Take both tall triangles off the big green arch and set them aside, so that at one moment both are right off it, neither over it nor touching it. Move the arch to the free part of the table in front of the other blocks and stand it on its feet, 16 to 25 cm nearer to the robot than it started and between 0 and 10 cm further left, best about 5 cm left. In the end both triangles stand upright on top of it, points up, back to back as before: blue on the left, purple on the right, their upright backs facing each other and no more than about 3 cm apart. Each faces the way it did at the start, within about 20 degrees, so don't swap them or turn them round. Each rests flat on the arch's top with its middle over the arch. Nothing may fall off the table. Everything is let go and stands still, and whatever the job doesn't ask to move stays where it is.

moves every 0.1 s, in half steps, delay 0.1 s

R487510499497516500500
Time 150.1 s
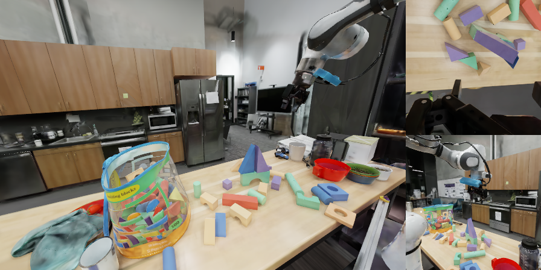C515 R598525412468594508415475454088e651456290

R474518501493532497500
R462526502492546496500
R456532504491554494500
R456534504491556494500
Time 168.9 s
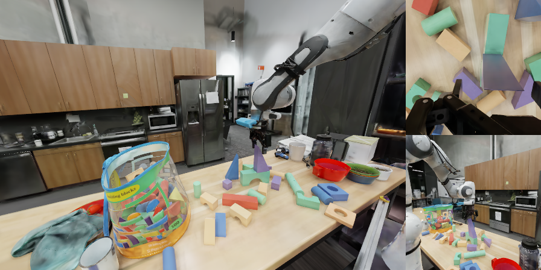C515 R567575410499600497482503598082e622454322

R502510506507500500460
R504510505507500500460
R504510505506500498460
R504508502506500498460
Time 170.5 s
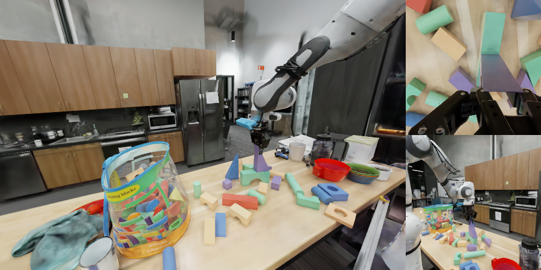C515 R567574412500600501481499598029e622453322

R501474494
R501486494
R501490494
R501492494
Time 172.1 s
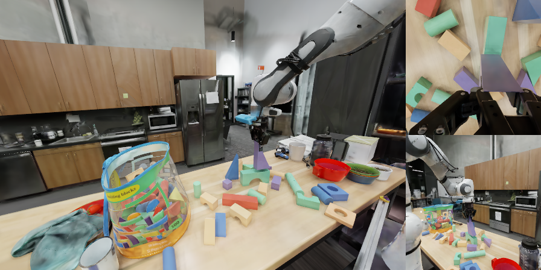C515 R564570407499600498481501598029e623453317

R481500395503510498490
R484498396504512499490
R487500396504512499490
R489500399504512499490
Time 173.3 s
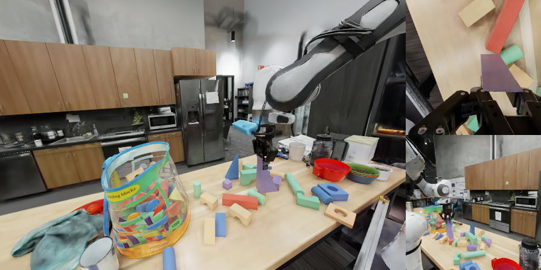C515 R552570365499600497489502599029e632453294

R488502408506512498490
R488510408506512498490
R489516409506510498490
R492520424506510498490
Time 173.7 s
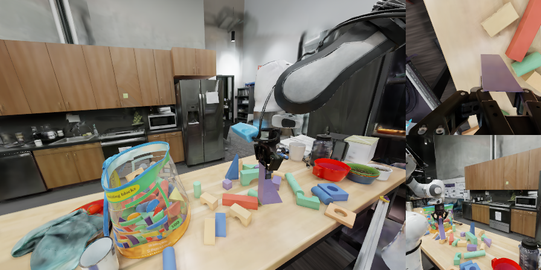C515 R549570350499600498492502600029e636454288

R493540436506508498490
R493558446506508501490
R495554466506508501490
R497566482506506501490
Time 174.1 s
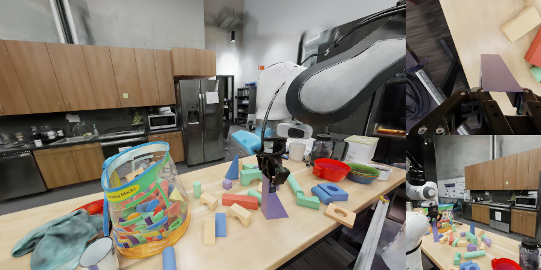C515 R547574339500600498493502600029e638455285

R495570494504506502490
R492574499504506502490
R492570499503506500490
R492558499503506500490
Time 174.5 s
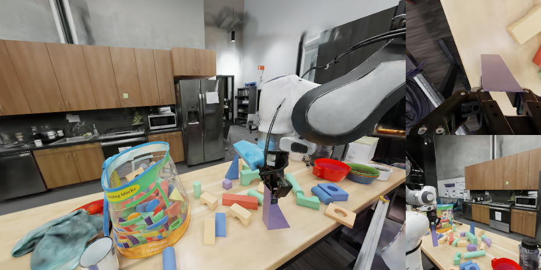C515 R548582337500600499494501600029e635454287

R492550503503506500490
R493542507504504502490
R494538509504504502490
R494536509504504502490
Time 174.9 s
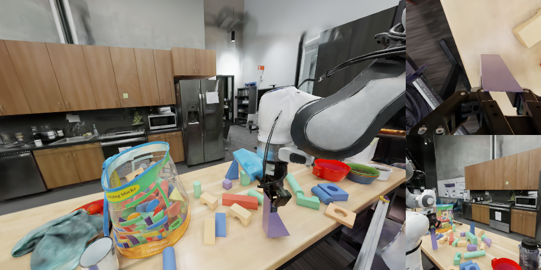C515 R547588336500600498494502600029e631453291

R494534509506504501490
R494534509506504501490
R497532510506504501490
R497526510506504501490
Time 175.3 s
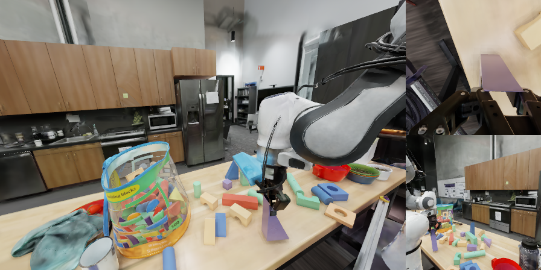C515 R547591336500600498494502600029e628453294

R497520510506504501490
R497514510506502501490
R497512510506502501490
R497512510506502501490
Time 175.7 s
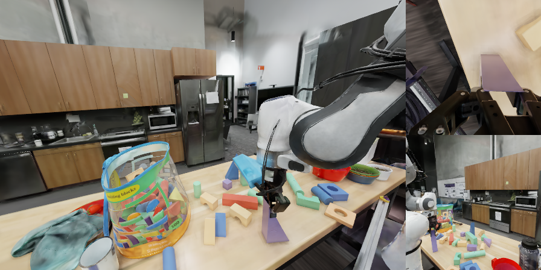C515 R547593336500600497495503600029e627453295

R497512510506502501490e485502496
R499510508504502499490e485502496
R500508507
R500504503
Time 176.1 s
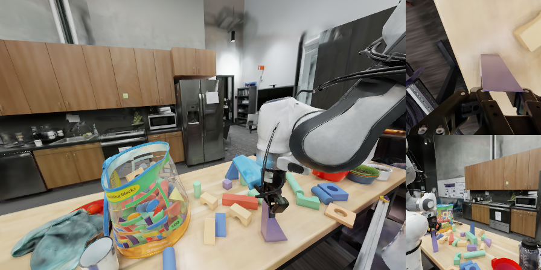C515 R547594337500600499495501600029e626453295

hold
hold
hold
hold
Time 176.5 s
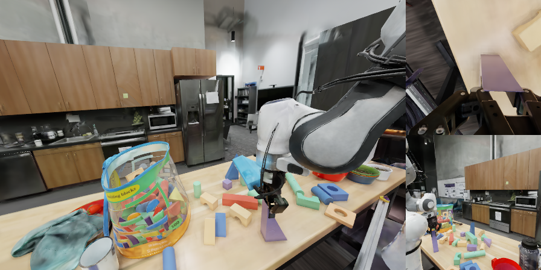C515 R547594337500600500496500600029e625453295

R500498500500500500529
R500498500500500500529
R500498500500500500529
R500498500500500500522
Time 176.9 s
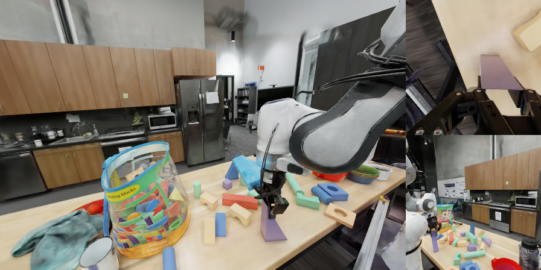C515 R547594337500600500496500600041e625453295

R500498500500500500513
hold
hold
hold
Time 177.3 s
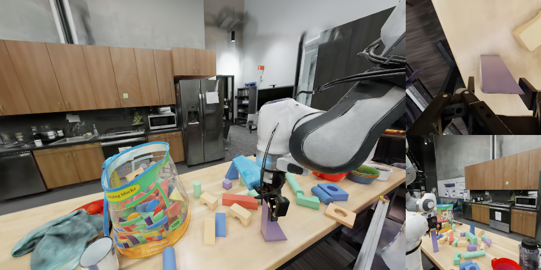C515 R547594337500600500496500600058e625453295

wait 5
R500466500500500500531
R500436500500500500531
R502406506500500500529
R504386512501500502519
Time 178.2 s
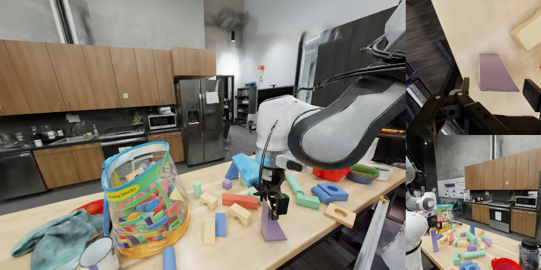C515 R547591338501600500497500600074e627453292

R509400533500498503510
R517422552
R523456570498494501500
R526480585497494500500
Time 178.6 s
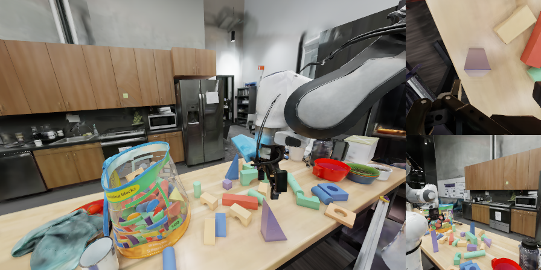C515 R547577344499600502498498600089e634455285

R527496592496494498500
R519502570493494497500
R513508569493492497500
R509512575493492497500
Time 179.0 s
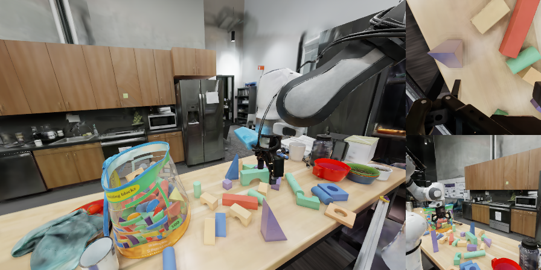C515 R551575356499600503498497600089e633454287

R510512586494490499500
R507512574494492499500
R506516580496492501500
R505518583496492501500
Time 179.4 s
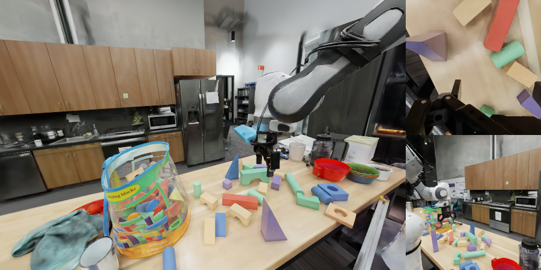C515 R554575367500600502496498600089e629453293

R508520593496492501500
R506518577496492501500
R505520583496492501500
R505522585496492501500
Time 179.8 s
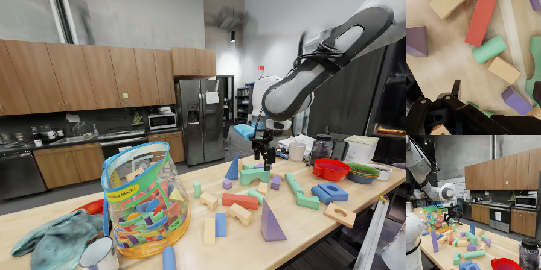C515 R557576379500600502495498600089e625452301

R509522595496490501500
R506520580496492501500
R507522581497492502500
R506522584497492502500
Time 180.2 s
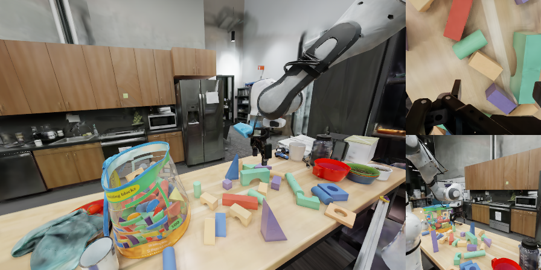C515 R559577390501600501494499600089e623452309

R508522583497492502500
R507522579496492501500
R502520558496492501500
R501520549497492500500
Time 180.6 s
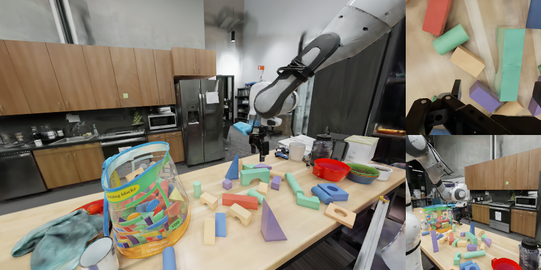C515 R561579401500600501492499600089e621453317

R502518540497494500500
R504516539497494500500
R506516535497494500500
R506514533497494500500
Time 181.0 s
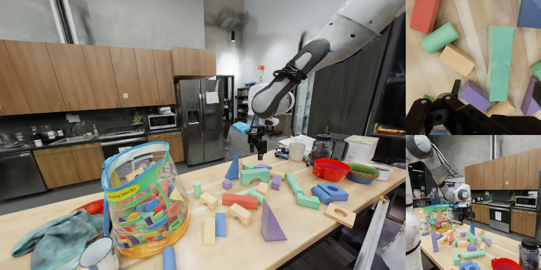C515 R561580406500600501492499600089e620454322

R505516528497494500500
R504514526497494500500
R504514526497494500500
R505514524497494500500
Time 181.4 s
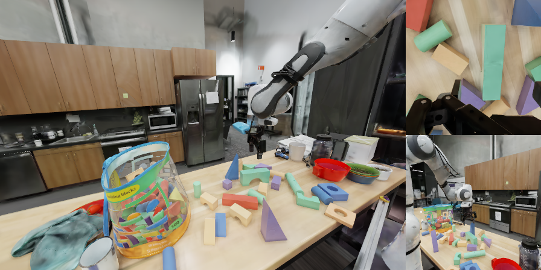C515 R561580410500600501491499600089e620454325

R506514518497494500500
R504514512497494500500
R503512508497494500500
R503512508
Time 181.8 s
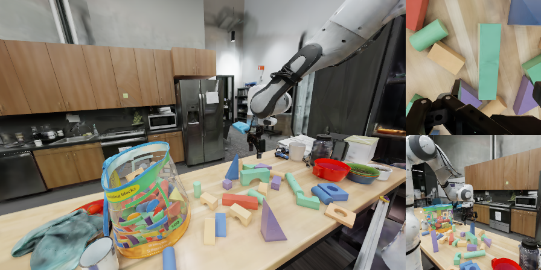C515 R562580411499600501491499600089e619455326

R504512505
R504510505
R502508503
R500504503
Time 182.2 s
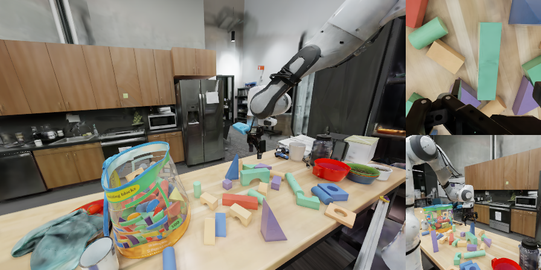C515 R562581412500600500489500599089e619455327

hold
hold
hold
hold
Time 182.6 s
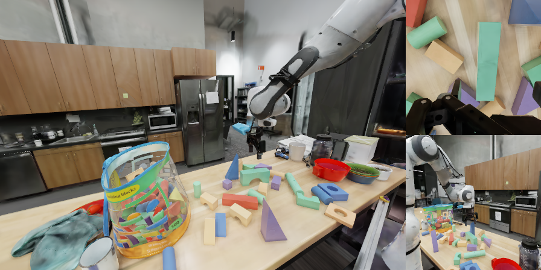C515 R562582413500600500489500599089e619455329

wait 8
R503522498
R503544498
R503574498
R502598499
R498592501
R497596500
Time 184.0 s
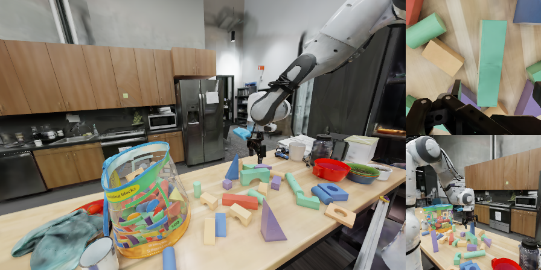C515 R563592412500600499487501599089e617457334

R497598502
R494576502
R496568501
R494558502
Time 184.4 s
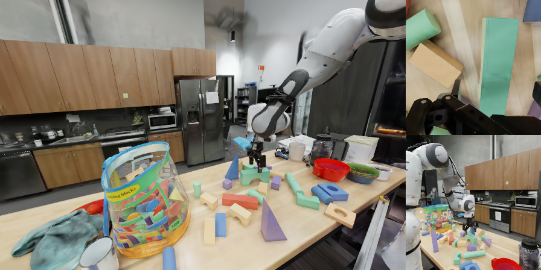C515 R564602412501600499487501599089e616460341

R494540502503504500460
R494526502501504502460
R492514503502504503460
R492506503502504503460
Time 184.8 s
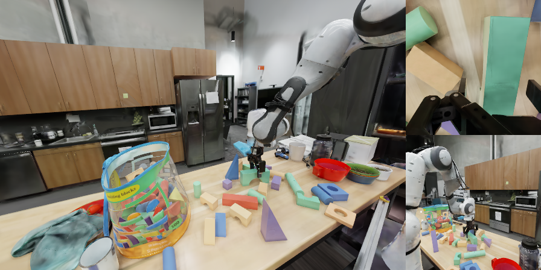C515 R564607412501600499487501599072e614463344

R494506505502504503460
R494506502501504502460
R494506502501504502460
R496506501501504502463
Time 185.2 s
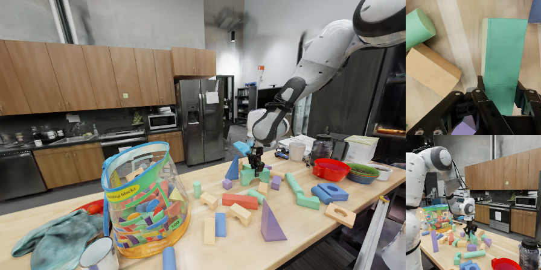C515 R563607412500600500488500599033e614463345

R497504500501502502473
R499504498500500500473
R499502498500500500473
hold
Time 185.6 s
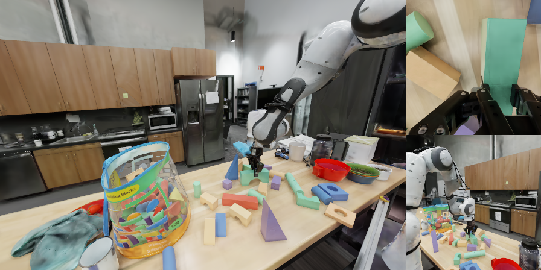C515 R563608412500600500489500599028e614463345

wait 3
R500470497
R500438497
R500402497
R502372496
R506388495
R511420492
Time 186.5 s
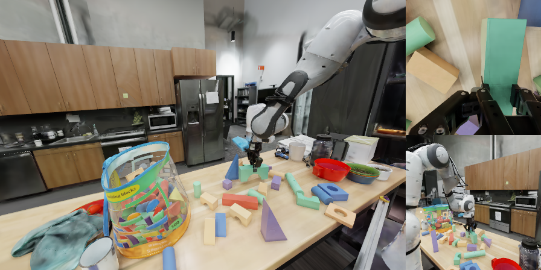C515 R561599413500600501490499600028e615460340

R513454488
R512478486494496499490
R512488486493496500490
R511488487494496502490
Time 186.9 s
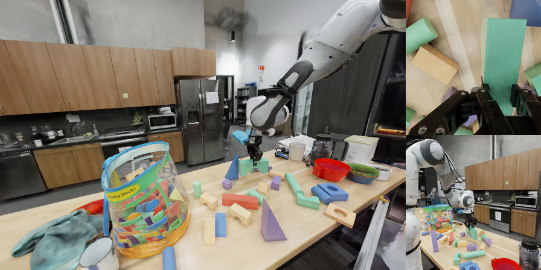C515 R562593414500600502490498600028e617458335

R509486491
R507486493
R504488495
R501494494
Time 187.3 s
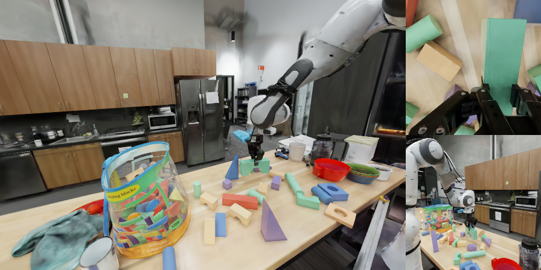C515 R563592413499600500489500599028e617457334

hold
hold
hold
hold
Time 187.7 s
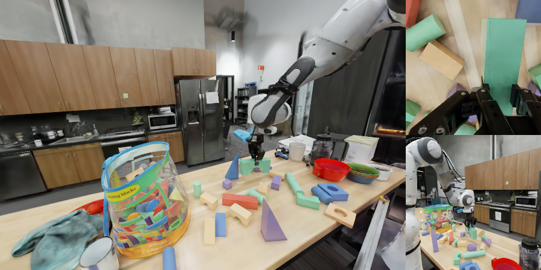C515 R563591412499600500488500599028e618457333

R500502503
R498502504
R498502504
R498502504
R498502504
R498502504
R508502477500502500490
R520502449
R528500423502504499490
R534496407
R535490398504504499490
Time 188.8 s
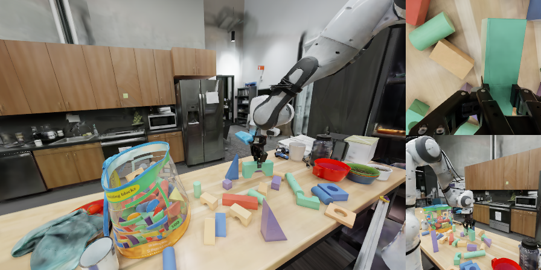C515 R565592406500600498490502599028e618456330

R527486421506502501490
R528486423506502501490
R529488420506502501490
R533490409506502501490
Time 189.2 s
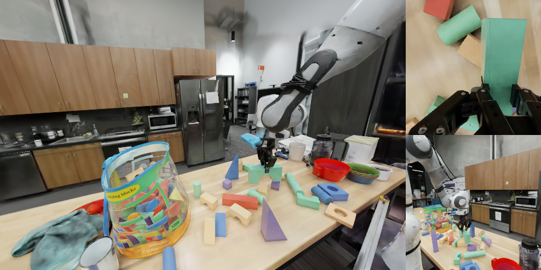C515 R569592394500600497492503600028e621453320

R525490428506502501490
R526490427507500500490
R527490421507502500490
R530490412506502501490
